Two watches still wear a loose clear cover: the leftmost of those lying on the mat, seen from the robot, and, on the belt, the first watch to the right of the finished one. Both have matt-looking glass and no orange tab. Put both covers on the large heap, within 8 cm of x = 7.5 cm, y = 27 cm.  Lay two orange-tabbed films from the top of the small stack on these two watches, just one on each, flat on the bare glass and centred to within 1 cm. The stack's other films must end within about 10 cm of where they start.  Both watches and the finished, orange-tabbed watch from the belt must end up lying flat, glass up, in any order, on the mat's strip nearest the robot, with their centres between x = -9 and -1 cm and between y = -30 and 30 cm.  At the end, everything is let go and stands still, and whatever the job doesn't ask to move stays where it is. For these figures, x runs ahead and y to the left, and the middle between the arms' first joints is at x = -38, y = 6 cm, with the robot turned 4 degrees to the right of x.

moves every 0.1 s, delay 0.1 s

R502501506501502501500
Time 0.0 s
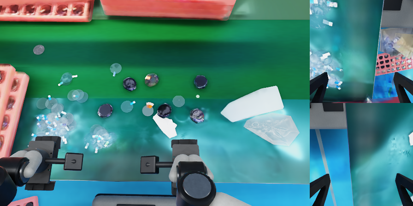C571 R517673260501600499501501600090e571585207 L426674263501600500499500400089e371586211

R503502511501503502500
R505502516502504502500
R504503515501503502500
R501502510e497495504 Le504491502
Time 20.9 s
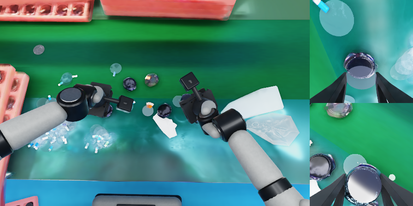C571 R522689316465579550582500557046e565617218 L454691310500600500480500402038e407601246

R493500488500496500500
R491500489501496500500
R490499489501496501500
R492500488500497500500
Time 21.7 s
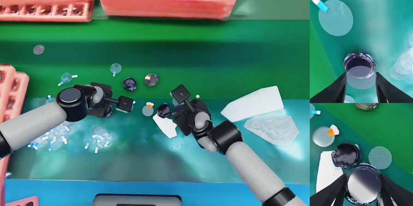C571 R516689307461579547577500564046e568615214 L453691310500600499481499402038e406601245

R492499489501497500500 L492498499501496500500
R493499489501497500500 L492497499501497500500
R491499489501496500500 L492497500502497500500
R492500489500496500500 L492497501502497500500
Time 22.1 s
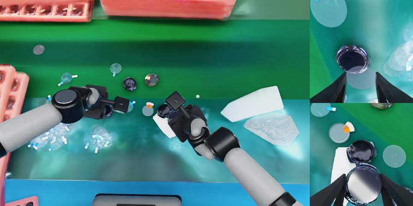C571 R512689301458579544573500568046e569614213 L450691308500600498486498401038e404600244

R493500490500497500500 L493497501502497500500
R492499490501497500500 L491497501501496500500
R491500489501496500500 L490498500501495500500
R491500489501496500500 L490498500502495500500
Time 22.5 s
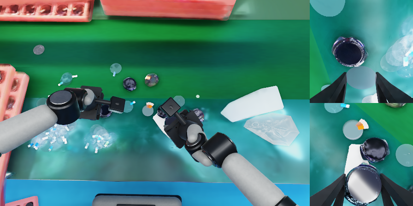C571 R509689297456579542570501571046e570613211 L447690307500600498491498400038e402600243

R492500489501496500500 L490498500502495500500
R491499489501496501500 L491498500502495500500
R492500489501496500500 L490498500502495500500
R492500488501496500500 L490498500502495500500
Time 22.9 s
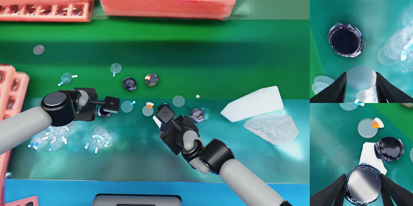C571 R505689292454579540566501575046e571612210 L443690305500600499498499400038e399599242

R491499489501497500500 L490498500501495500500
R492499490501497500500 L490498501501495500500
R492500490501496500500 L491498501502494500500
R492501489500496500500 L491499500502494500500
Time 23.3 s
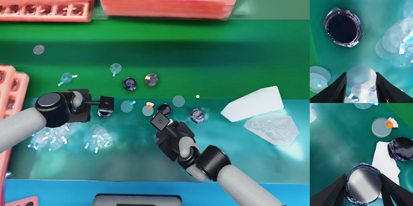C571 R502689288453579539564500577046e571611209 L439689304500600498504498400038e397598241

R491500488500496500500 L490500499502495499500
R491500488500496500500 L490499500502495499500
R491500488501496500500 L489499500501494500500
R492501488501496500500 L490499500501494500500
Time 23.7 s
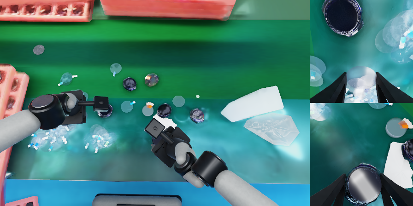C571 R499689283451579536560500580046e572611208 L435689303500600499511499401038e395598239

R492501489500497500500 L492499500502495500500
R493502491501497500500 L489500499502494500500
R493505491501497500500 L487500499501493500500
R492507489500496500500 L484499498501492500500
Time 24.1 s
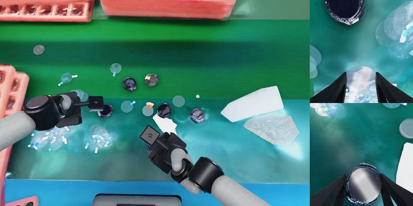C571 R496690278450579534556500583046e572611207 L432689301500600499519499402038e392598238

R491507490501496501500 L485499498502493500500
R490505490501496501500 L485499498502493500500
R492505492 L488500499501494500500
R494504495 L489501499501494500500
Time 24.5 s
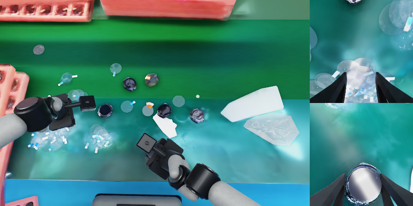C571 R494693274449580532553500585046e572612207 L426689299501600499529499404038e389598236

R495503498e498499504 L489502499502494500500
R495504497e498498504 L488503499502493501500
R497503502 L488503499501494501500
R499501505 L491502500501495500500
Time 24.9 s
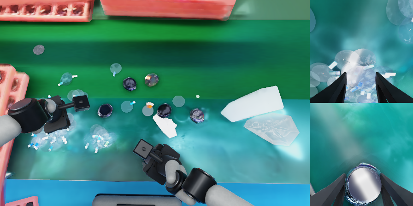C571 R492695271448580531552501586046e571612207 L422691298500600499537499407038e387599234

R498502502 L491501500501495500500
R498503501 L491501500502495501500
R498503500 L492502500502496501500
R499503501 L496501501
